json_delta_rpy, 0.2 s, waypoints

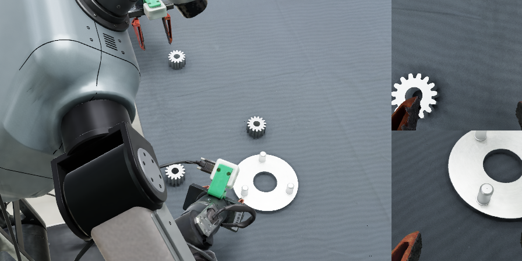R 202 -108 81, 50 56 -67, 75 -66 0, 58. L 181 338 75, 2 -63 -78, -100 -7 3, 58. Camera -2 -611 1049, 17 56 -81, 96 -28 0

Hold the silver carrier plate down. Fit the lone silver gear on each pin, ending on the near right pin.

{"right": {"position": {"x": 0.1, "y": 0.0, "z": 0.0}}, "left": {"position": {"x": 4.1, "y": 1.8, "z": -0.2}, "rotation": {"roll": -1.2, "pitch": -1.6, "yaw": -2.4}, "grip": 0.63}}
